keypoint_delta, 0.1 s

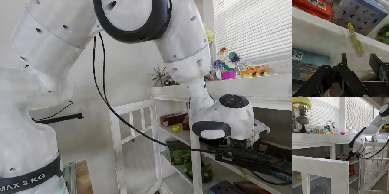R 373 342 476, 37 84 40, -75 2 66, 44. Camera -7, -1 7 100, 100 9 0

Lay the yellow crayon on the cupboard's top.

R503503501496501503504500497
